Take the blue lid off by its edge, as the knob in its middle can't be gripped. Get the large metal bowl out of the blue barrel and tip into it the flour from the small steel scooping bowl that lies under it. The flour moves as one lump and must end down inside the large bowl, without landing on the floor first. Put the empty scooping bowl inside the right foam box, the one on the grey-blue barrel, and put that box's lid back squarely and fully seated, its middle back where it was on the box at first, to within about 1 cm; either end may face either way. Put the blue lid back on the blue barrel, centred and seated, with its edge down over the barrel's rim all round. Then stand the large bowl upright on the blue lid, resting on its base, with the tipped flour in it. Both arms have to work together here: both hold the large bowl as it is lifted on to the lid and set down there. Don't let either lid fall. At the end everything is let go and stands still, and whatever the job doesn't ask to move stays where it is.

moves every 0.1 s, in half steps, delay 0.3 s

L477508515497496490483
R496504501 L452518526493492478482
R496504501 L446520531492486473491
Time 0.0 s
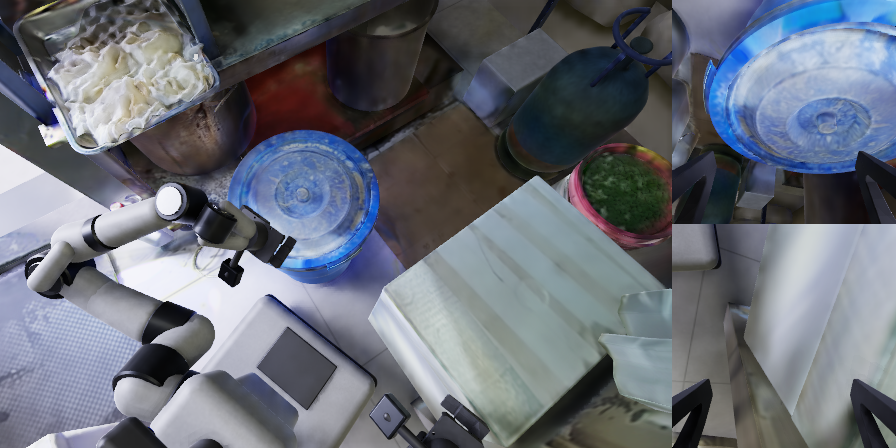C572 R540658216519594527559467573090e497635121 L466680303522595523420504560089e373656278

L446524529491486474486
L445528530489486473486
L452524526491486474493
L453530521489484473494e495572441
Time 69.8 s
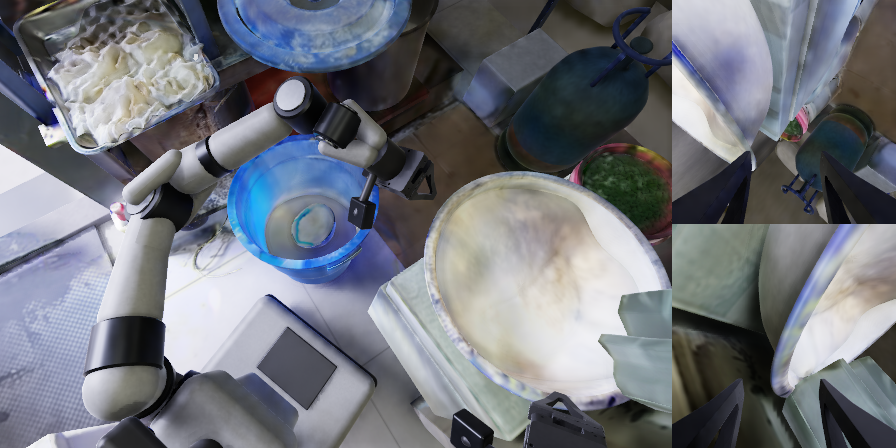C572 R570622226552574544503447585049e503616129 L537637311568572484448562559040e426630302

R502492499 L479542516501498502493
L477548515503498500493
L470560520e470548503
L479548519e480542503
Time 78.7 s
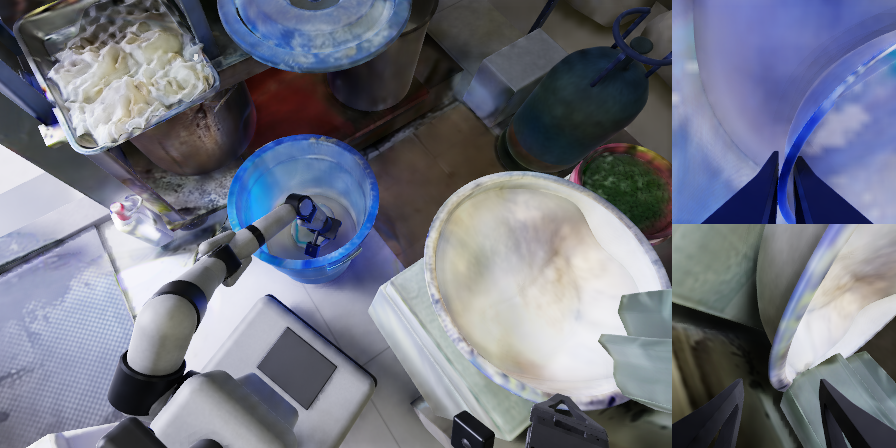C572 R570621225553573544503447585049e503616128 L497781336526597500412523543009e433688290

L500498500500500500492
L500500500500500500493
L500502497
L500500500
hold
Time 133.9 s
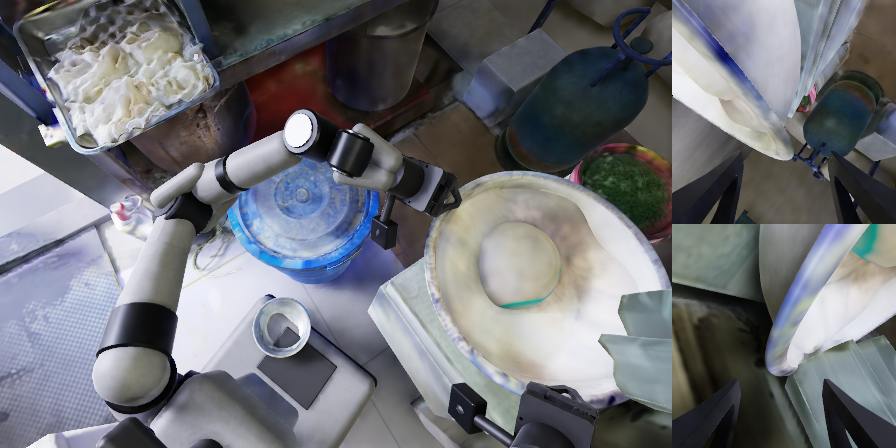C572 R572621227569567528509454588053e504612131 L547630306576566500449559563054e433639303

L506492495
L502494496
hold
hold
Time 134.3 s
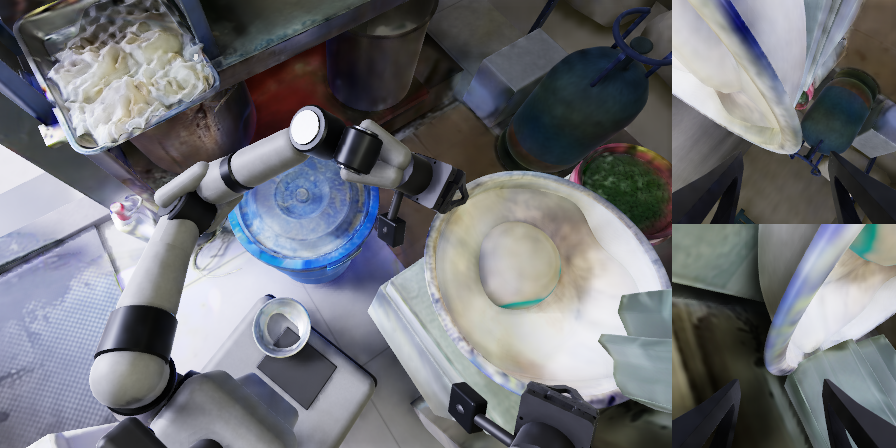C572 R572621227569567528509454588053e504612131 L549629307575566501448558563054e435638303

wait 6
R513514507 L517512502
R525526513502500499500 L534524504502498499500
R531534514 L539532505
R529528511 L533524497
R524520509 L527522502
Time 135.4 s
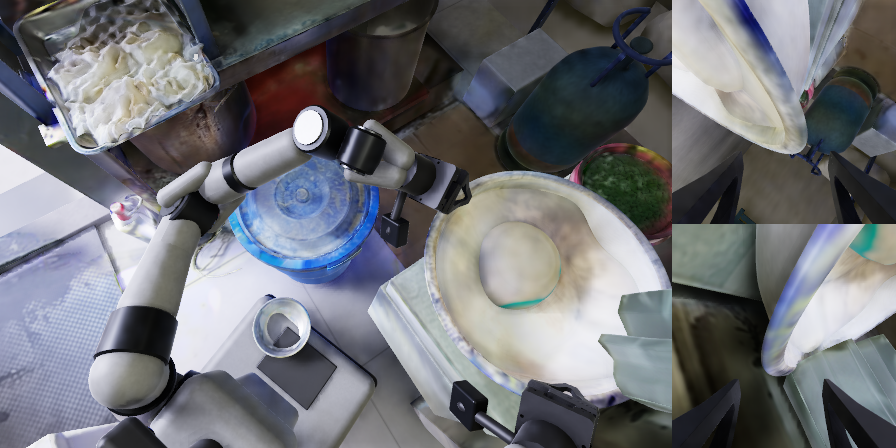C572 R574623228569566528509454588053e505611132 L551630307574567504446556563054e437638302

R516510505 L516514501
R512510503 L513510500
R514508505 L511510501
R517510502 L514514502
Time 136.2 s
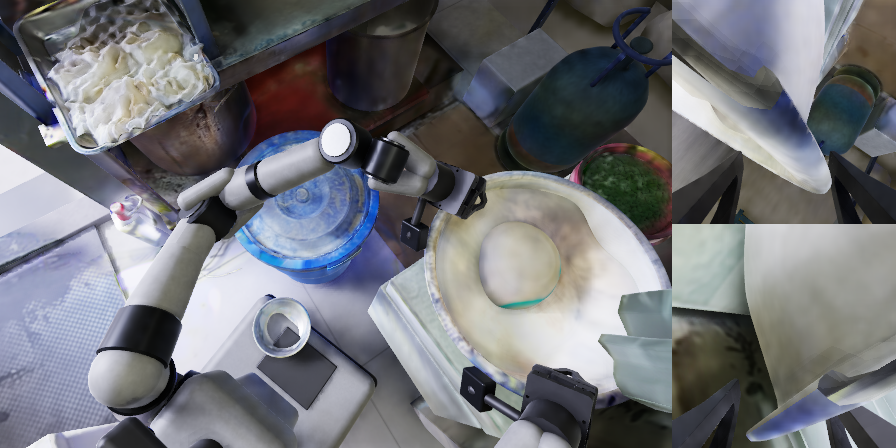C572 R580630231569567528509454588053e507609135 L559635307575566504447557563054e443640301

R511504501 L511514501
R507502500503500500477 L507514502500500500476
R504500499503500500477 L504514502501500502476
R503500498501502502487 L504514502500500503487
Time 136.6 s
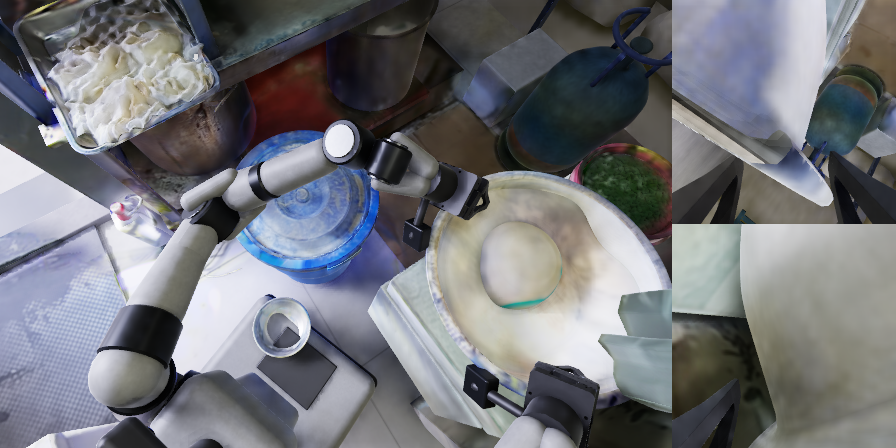C572 R582631232569567528509454588053e508608136 L560636307575566503447557563054e444640301

L504512502
hold
hold
R502498499500500500480 L500500500499500498480
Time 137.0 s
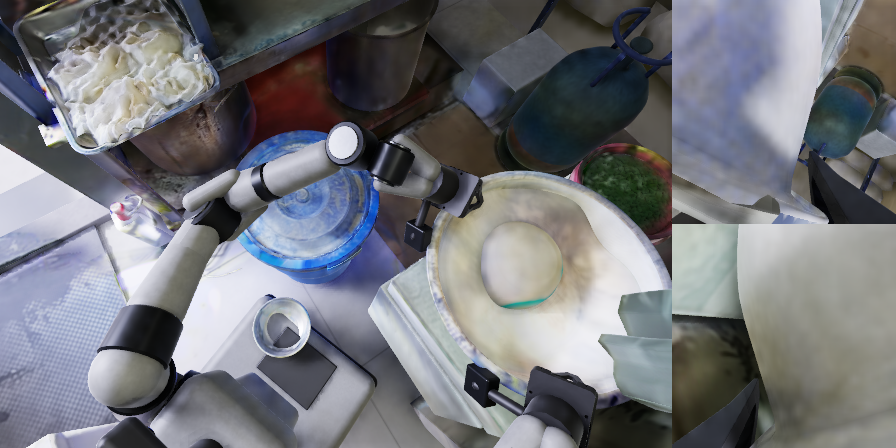C572 R582631232569566529509453588029e508608136 L561637307574567503447556563029e445641301

R502498499500500500480 L500502500499500498480
R502500499500500500489 L500500500500500500490
L500498497500500500494
L500498497500500500494
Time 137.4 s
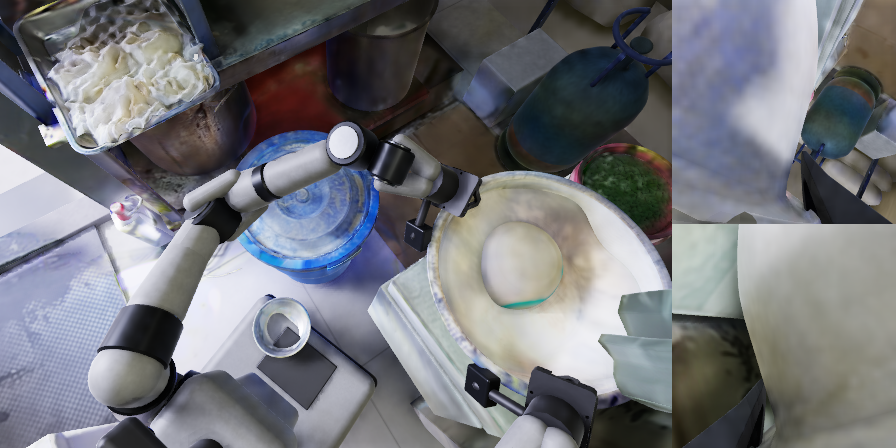C572 R582632232569567528509453588014e508608136 L561638308574567503446556563016e445641301

L502498499500500500494
R500498503502500499487 L500498500500500500485
R501500502
R498500501
hold
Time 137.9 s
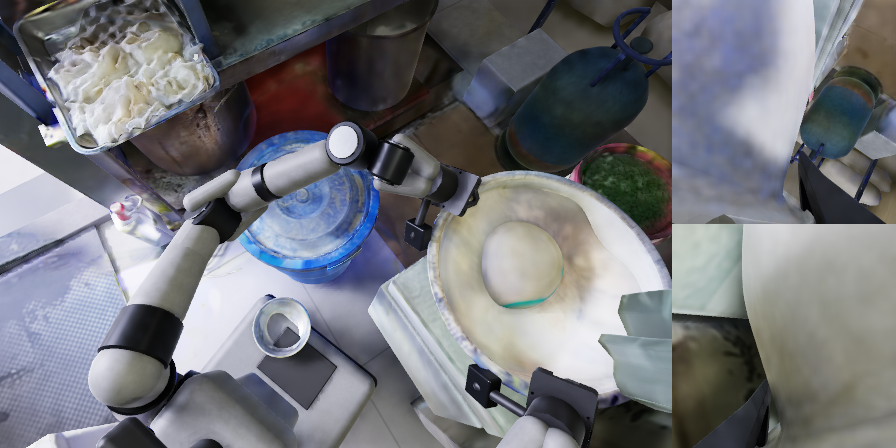C572 R582632232569567528509453588014e508608136 L561638308574567503446556563016e445641301

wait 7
R502492499 L500492500
R500484500 L500484500
R498482501 L500476497502502499490
R500480500503500500490 L500470497504502499490
R498478501506500501490 L500458497507500500490
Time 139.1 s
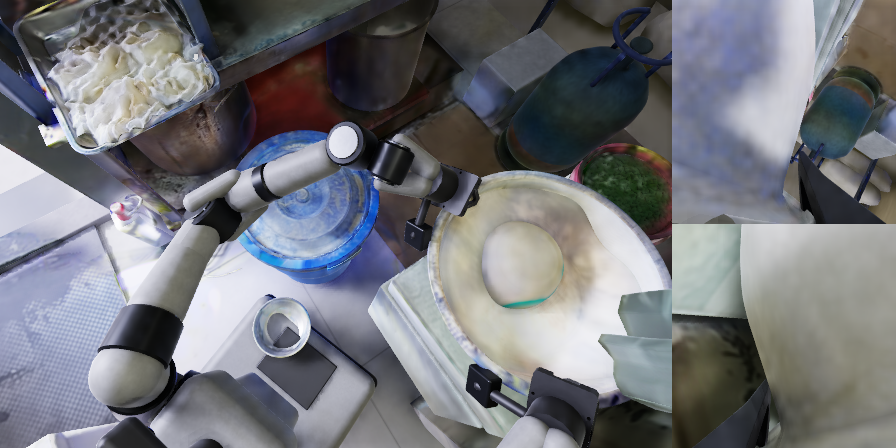C572 R583632232569566528510453588014e508608136 L561638308574567503446556563016e445641301

R500474503510500500490 L499448498510500497490
R498472504512500499490 L497438502513500497490
R498470507513498497490 L498430504515500496490
R496466508515496496490 L494422505516498495490
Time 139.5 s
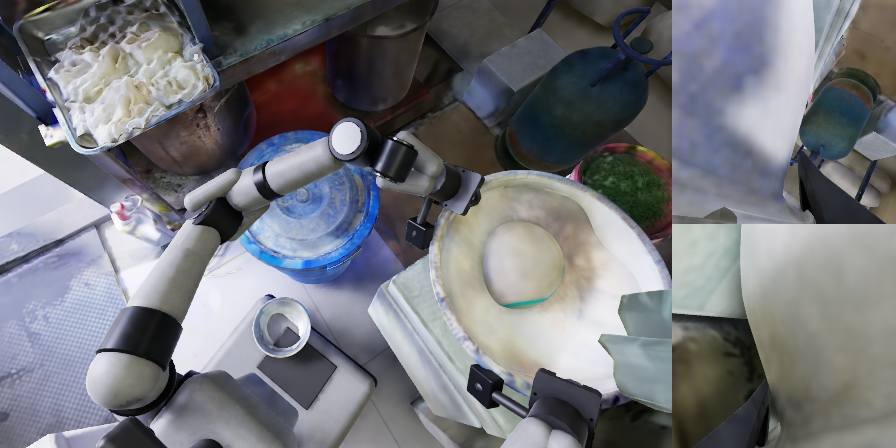C572 R583631231568567529511452587014e508608136 L561637308573569504445554564016e446638300

R494462512516496495490 L491418504517496492490
R483460523514490495490 L464420510516492491490
R471456535512486493490 L440422513513488490490
R465454540508482491490 L422434517508486491490
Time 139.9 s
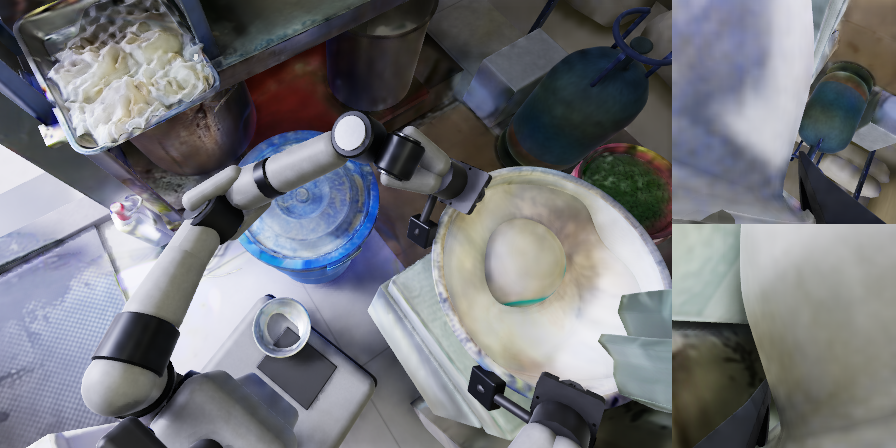C572 R583632231566567533512447584014e508609135 L561632308571570508444548567016e445635300

R465452540507482490490 L422442517506484491490e432506517
R475454529504486489490 L443446511504488489490e451506512
R472454532504484489490 L443448511504488489490
R470454536506484491490 L431450515504486489490
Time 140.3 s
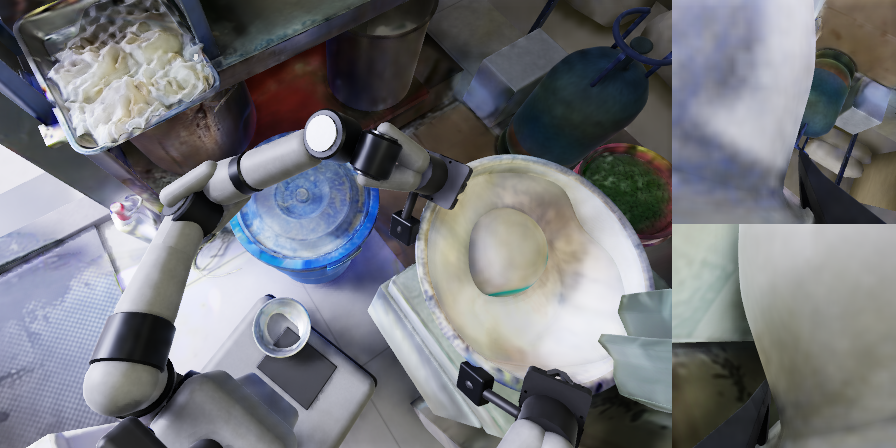C572 R577631237562567541506444583014e508609135 L548628311569570518437545563016e437634302

R470454536507484490490 L437446513507488490490
R469454539507484490490 L435446514507486490490
R468454537504482489490 L431450512506484491490
R466456538506482491490 L434452513506486491490
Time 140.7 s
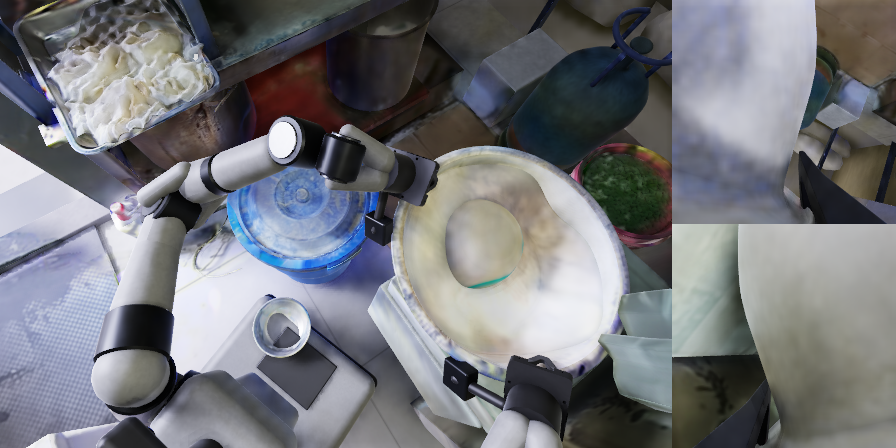C572 R571630242558567546499444583014e508608135 L536628313568570523433546558016e425637303

R466458541506482491490 L433450514507486490490e427468487
R464458542506482491490 L427454516506482491490e418464482
R462458542506482491490 L431452515508484491490
R462458546506482491490 L432450517508484491490
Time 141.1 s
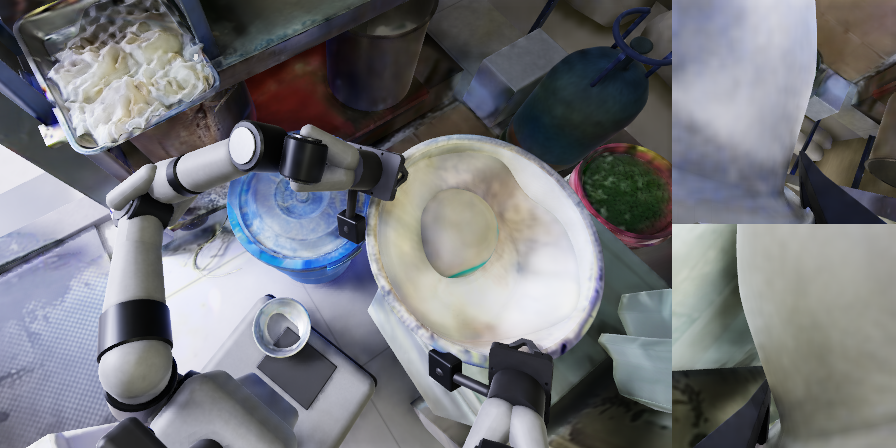C572 R566629247554567551491445583014e509606137 L525627315566570528428547551016e413636303

R465458550506480491490 L429456519507482490490
R465462550506480491490 L432458519508482491490
R472466559506480491490 L438464525508482491490
R473466571506478491490 L436468529508480491490
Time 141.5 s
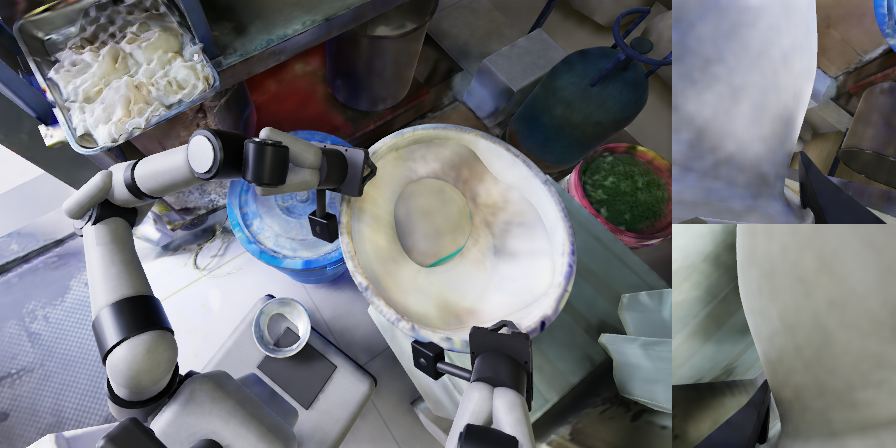C572 R559628255548567557481445581014e510603141 L510626317562570535423547542016e399632298

R477466568506480491490 L445468527508482491490
R481472567505482494490 L455472530508482494490
R484472575505480494490 L458478534507482492490e452366391
R484472581507478492490 L458476540510480493490e465342368
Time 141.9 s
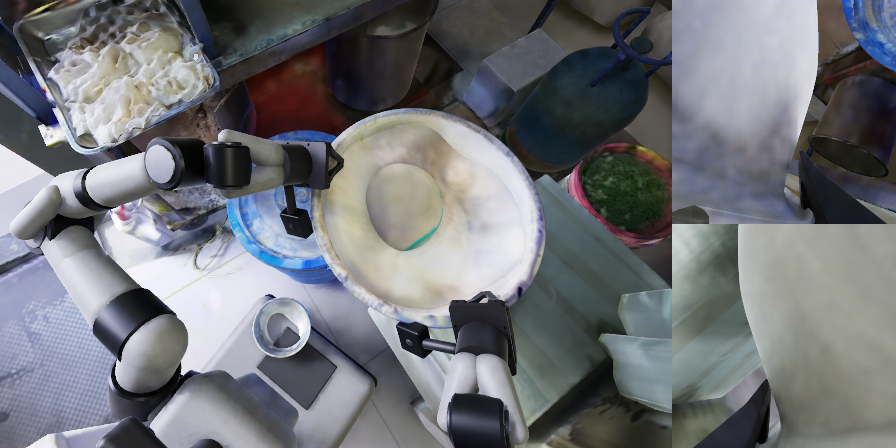C572 R554629266541567562471445578014e513599148 L498626322558570543418548533016e386624289

R479468584508478491490 L450472540511478494490e482364378
R478466587508478491490 L452464542515478496490
R482460589508478491490 L457458546515480493490
R488456560510486493490 L476450531517488492490
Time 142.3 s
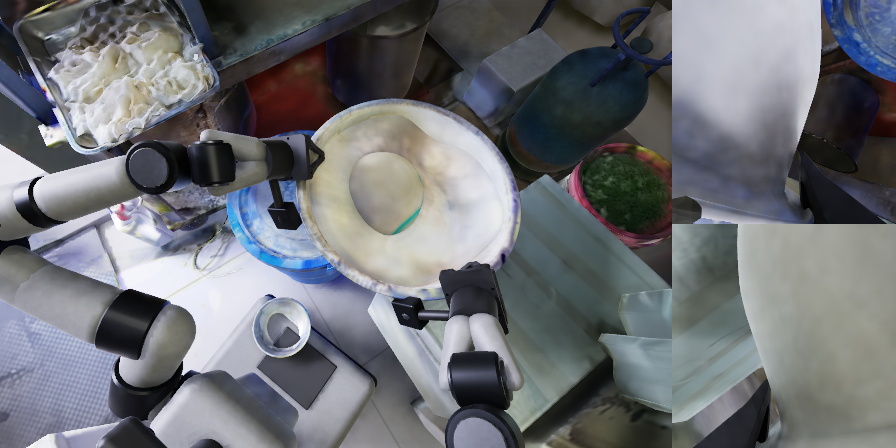C572 R553632277534568564463447576014e518595157 L491630326554571545416549523016e380609277

R485460559511486494490 L477450530517488492490
R485458569511484494490 L472454536515484493490
R483460583511480494490 L464454542515482493490
R483460563511486494490 L474450535516488495490
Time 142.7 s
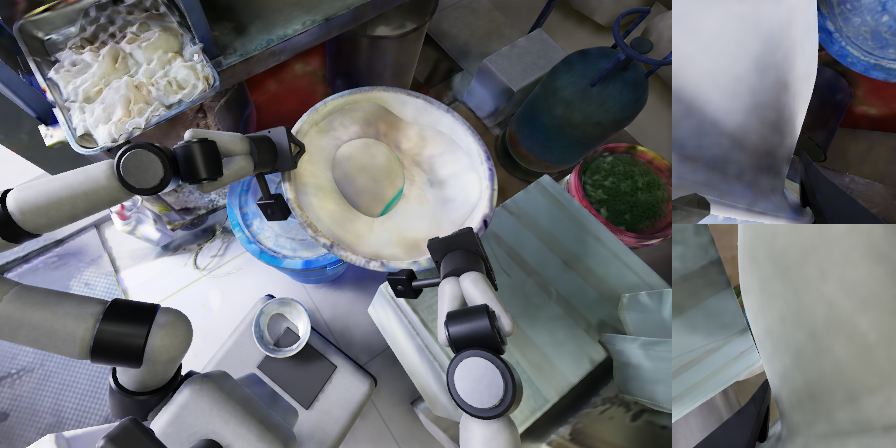C572 R550633290527569567454448572014e523593170 L483633332548572551414549512016e379599266

R483458553511488494490 L480450530518490494490
R485456549510488493490 L483450528517490492490
R484458548511490494490 L482450529518490494490
R483460541511492494490 L484450525518494494490
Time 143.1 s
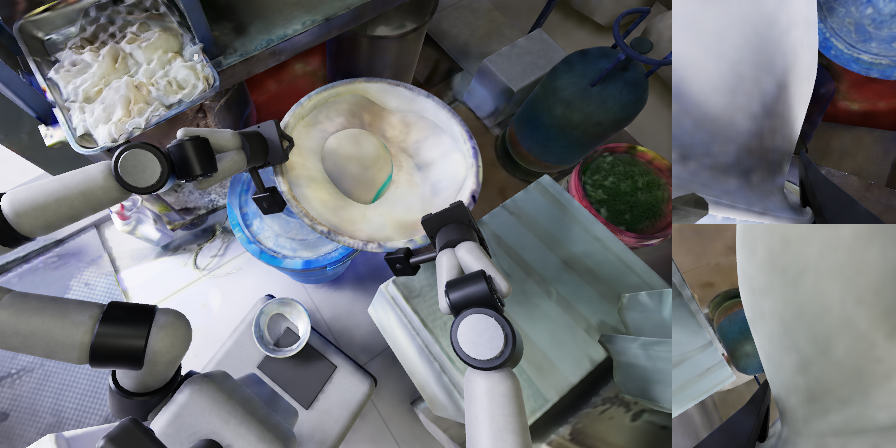C572 R548635301521569569448448568014e526593179 L477635336543572554413549504016e379597263

R487456535511492494490 L489448521518494494490
R489452531511492494490 L491444522518496494490
R491452527512494496490 L495442519518496494490
R489452526512494496490 L495444519516496495490
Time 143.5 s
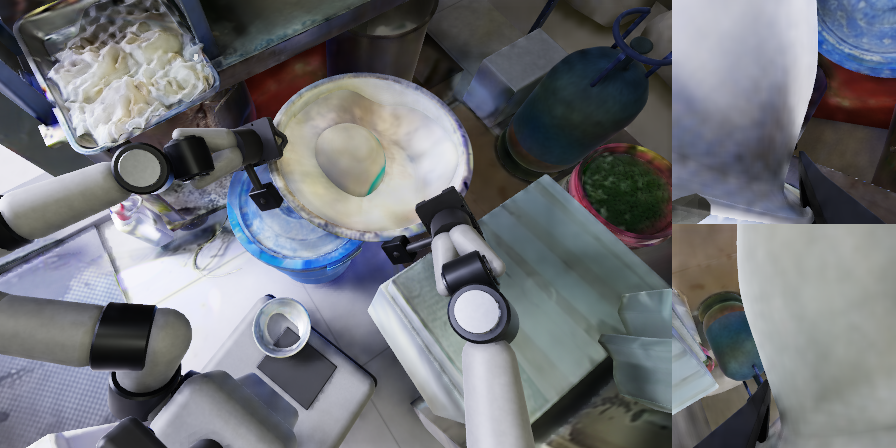C572 R546637307518569570444449565014e527593185 L474638339540572556413549499016e379596261

R489452526512494496490 L495444519518496494490
R489452526511494494490 L495444519518496494490
R488454524511496494490 L493446518516496495490
R491452517512496496490 L496444518516498495490
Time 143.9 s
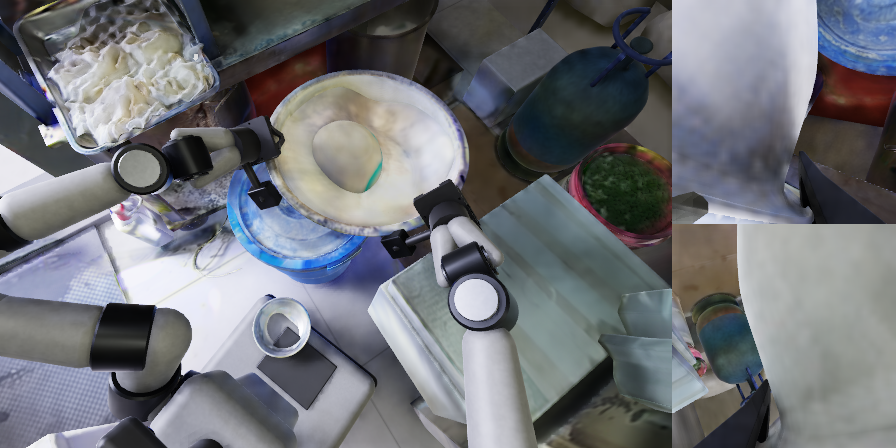C572 R546637309516569571442449564014e528594187 L473638340539572557413549497016e379596261

R491450514512498496490 L499442516516500495490
R491450514512498496490 L499442516518500494490
R493450513512498496490 L499442516516500495490
R493450513512498496490 L499442516516500495490
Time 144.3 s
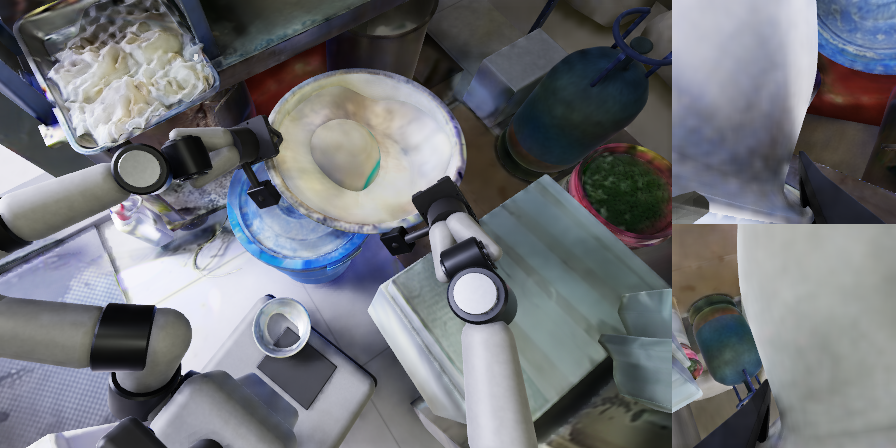C572 R545638311516569571442449563014e528594189 L472638340539572558413549497016e379595260

R494450512509498496490 L500448513516500495490
R493462508506498495490 L502462509512498496490
R495478504 L501484504
R492492503
R492496503
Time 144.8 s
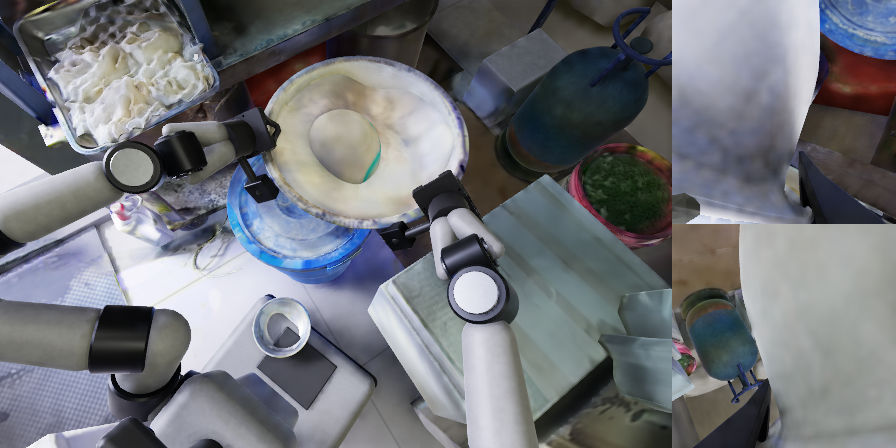C572 R545632312517566574441447561014e528594189 L472631342540567563414551500016e379595259

R494496502
R478516514500496500490 L479522509
R462536529500494500490 L459544516500494500490
R460546533501492502490 L453550518498492501490
R459556519 L456554508
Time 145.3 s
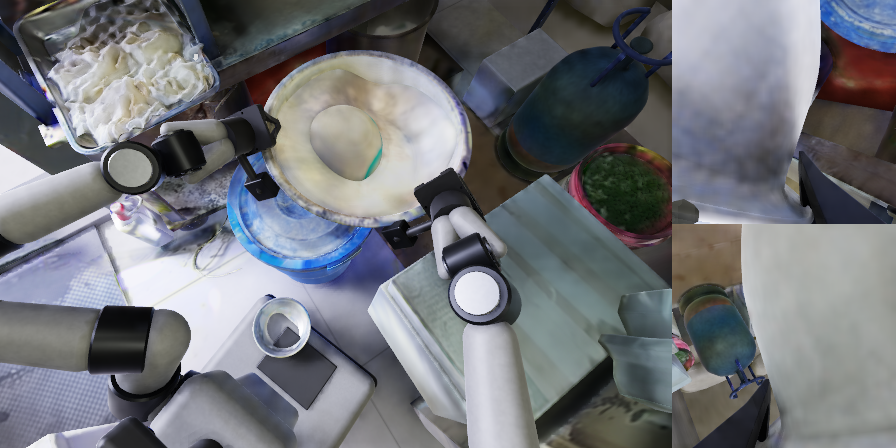C572 R545632313517565574440448560014e528594190 L471632343541566563415552500016e379594258

R458558507501500502490 L459558506
R461556502 L461558505498502501490
R463558501 L461560505
R456560501 L460558503
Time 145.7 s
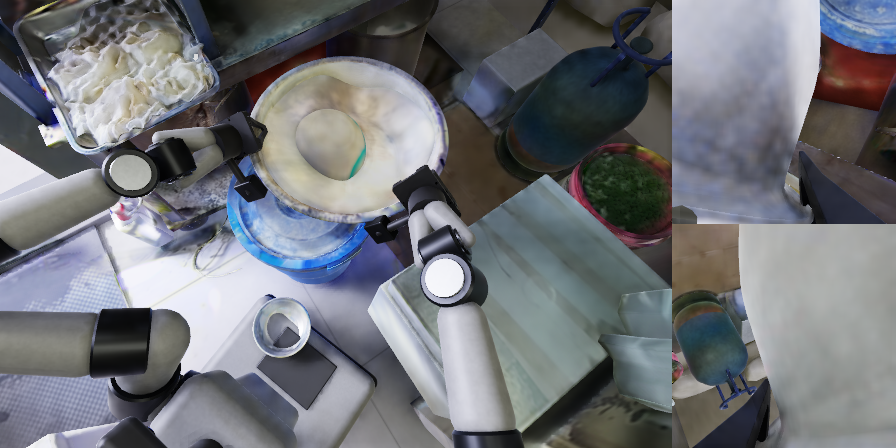C572 R536641317515565575439447558014e528594194 L462641345539566564415552498016e380592254

R464554502 L464554502
R463558501 L463558501e498506501
R458560502500500500490 L460560503500502500490e498508507
R464552502 L465552504
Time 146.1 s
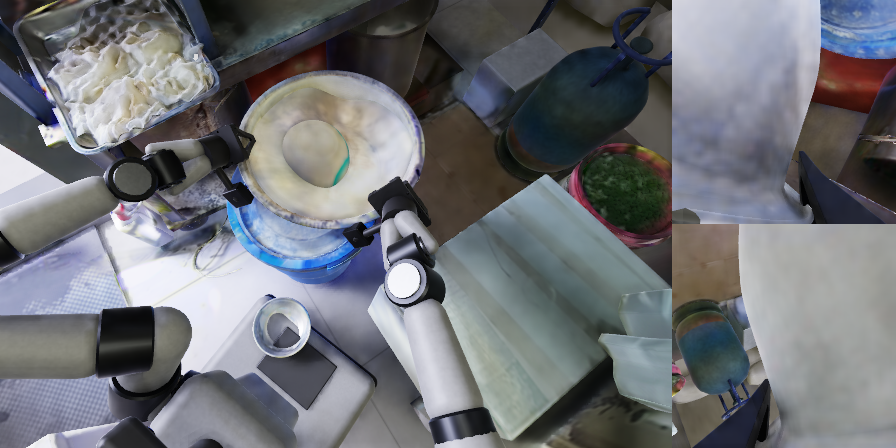C572 R528652318516565574439447559014e528595196 L454652346539567564415552498016e381591252

R462552504 L468548504
R457556503 L464552505
R467550503 L467550503
R466556501498500501490 L466556501496502501490e494514515
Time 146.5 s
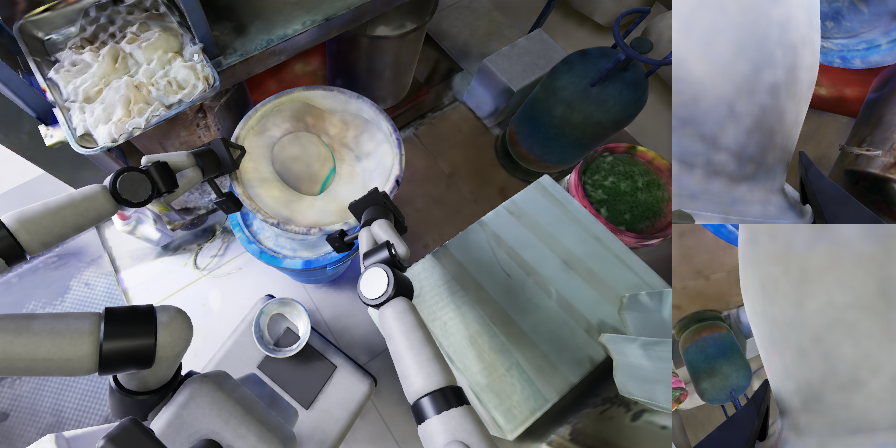C572 R521662318516565574440447560014e528597201 L447662347540566564415552499016e381592253

R461558502 L462556504e492518516
R467546503 L470542503
R467550500500500500490 L474544502
R466554501 L468550504
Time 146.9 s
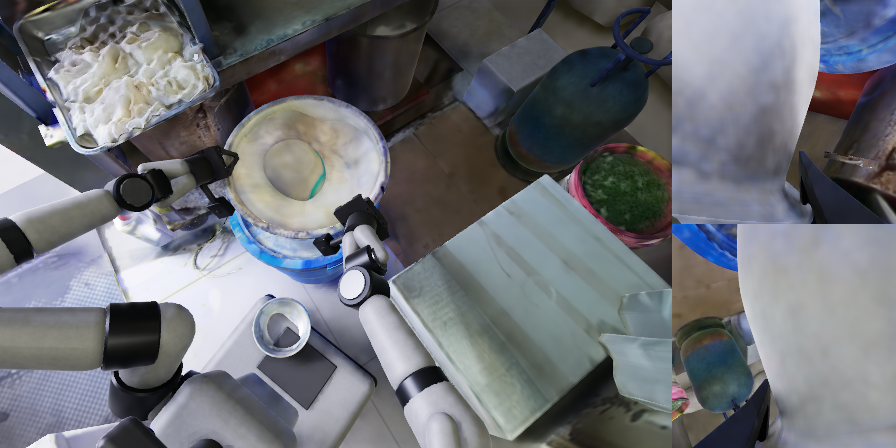C572 R513671319517566574440447560014e528599207 L439672349540567563415552500016e381594255

R470548500 L473542501
R472554496 L473548498
R470556497 L474550502499502498490e490524520
R472560499502500499490 L478554507500502500490e487532525
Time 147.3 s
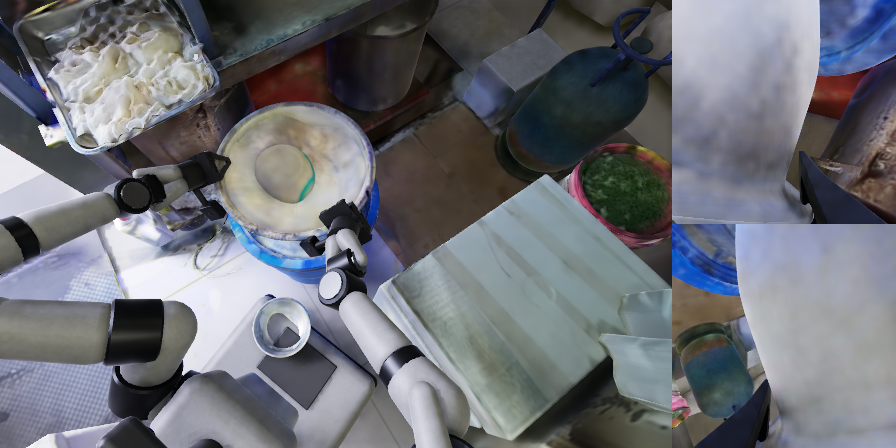C572 R507680320517566574441447561014e527603214 L433680350540567563414552499016e381596259

R485562497499502498490 L492550506498504501490
R506546501 L516534511
R515536503500502497490 L523526513502504496490
R514534499 L524522509
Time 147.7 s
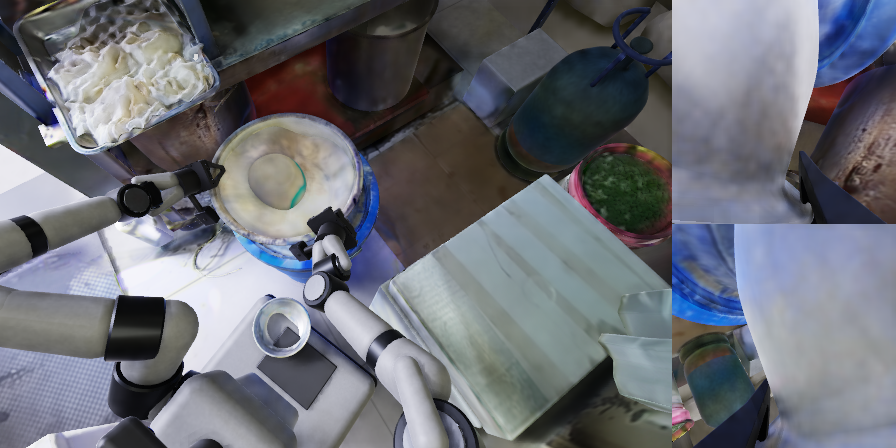C572 R502689319518566573442447562014e527607220 L429690351541568561414551501016e379601263

R510534497 L518522504
R508532497 L513520500
R506532495 L510520497
R504530492 L507518492
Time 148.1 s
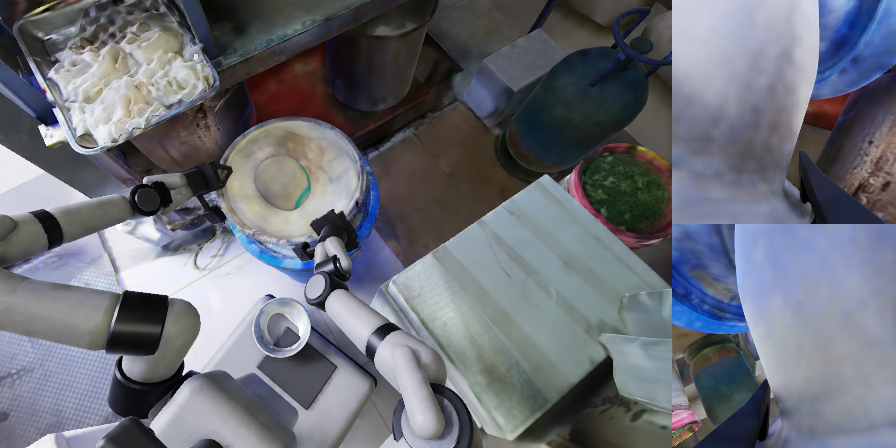C572 R504693320520565573443447563014e527610223 L432695353543566561415552503016e379605268

R500532490 L506520491e492516503
R501534489 L506524491e491518504
R504536489 L506524491
R504538489 L509526488493500500490
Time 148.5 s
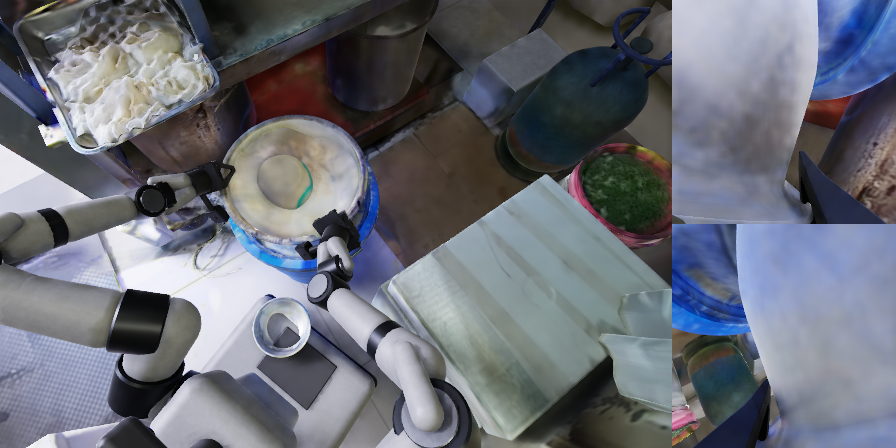C572 R505695321520564574443446562014e528612224 L432696354543565563415552504016e378607270

R505540486 L508530484493500500490
R503540485 L507532482493500500490
R503536485 L505530481493500500490
R503532485 L503528480491500502490
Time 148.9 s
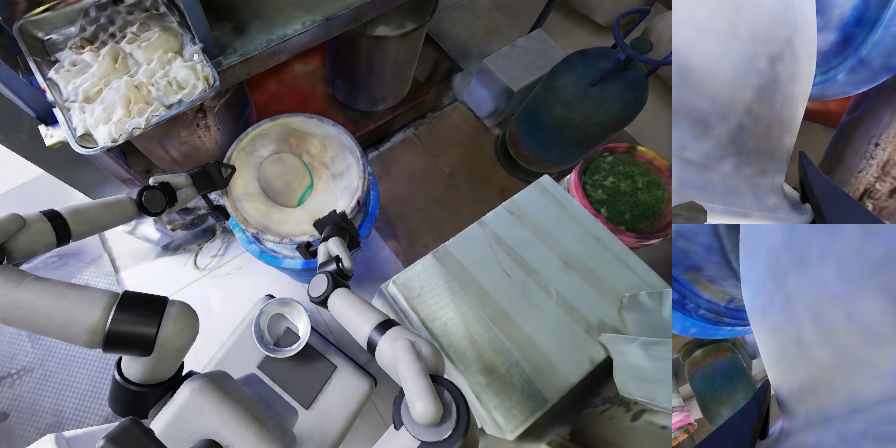C572 R505696322519563575442446561014e528613225 L433697356543564563415552505016e377609270

R503530485 L503528480490500500490
R503530485 L503530480490500500490
R505530484 L501530479490498500490
R505524486 L501528479490498500490
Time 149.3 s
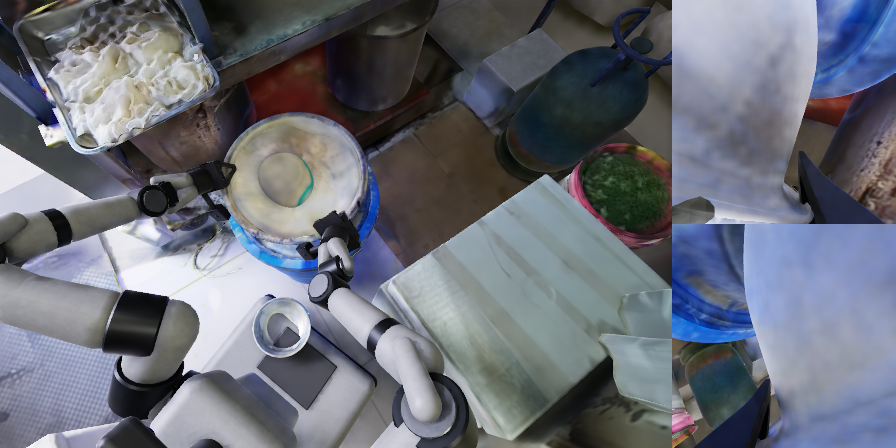C572 R505697322519564575442446561014e528614225 L433697356543564564415552506016e377609270

R501518489 L501528479490498500490
R503518490 L503528478490498500490
R503516490 L503528478490498500490
R504512492 L503528478490498500490
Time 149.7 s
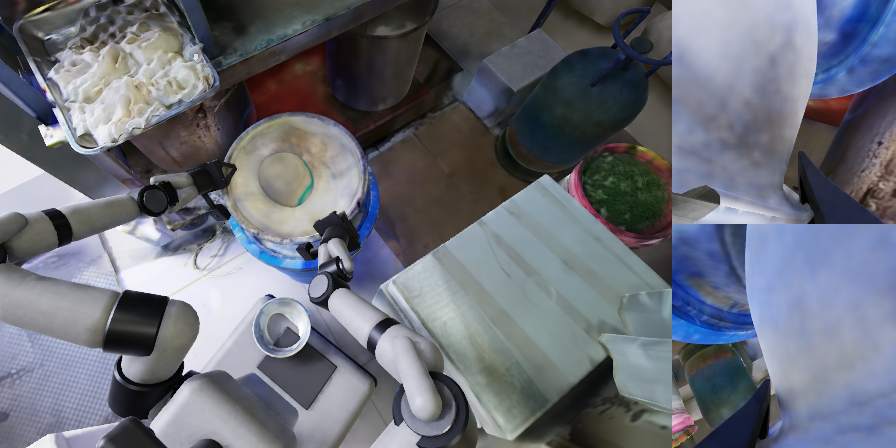C572 R505698322519563575442446561014e528615226 L433697356543564564415552506015e377609270

R502510493497502500517 L503526480492498499516
R502510493497502500517 L502522483492498499516
R500504487497502500535 L497514477493498500534
R497486487500502503523 L491518462488500501522
R493468470501502502512 L478500441487500500512
R494452456 L468494422486498501500
R496440452500502497500 L458494412483498501500
